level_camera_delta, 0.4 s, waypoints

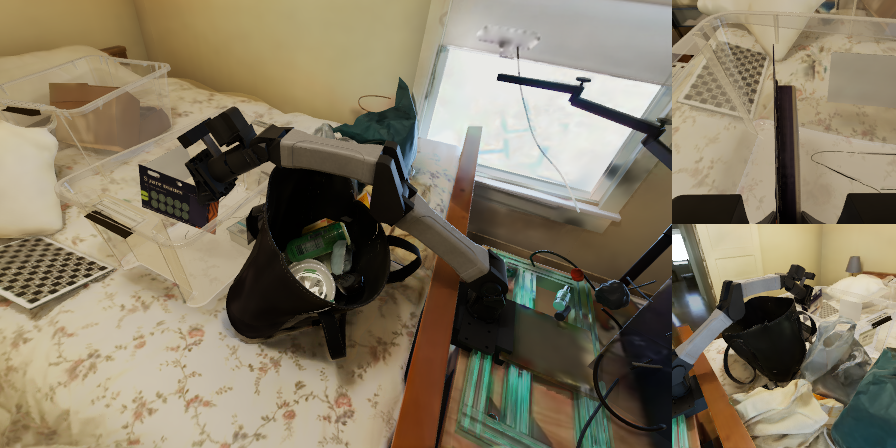R -280 458 630, -81 56 19, 24 2 97, 19. Camera 677, 4 63 77, 100 -6 0

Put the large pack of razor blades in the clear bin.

R503512514508502494481
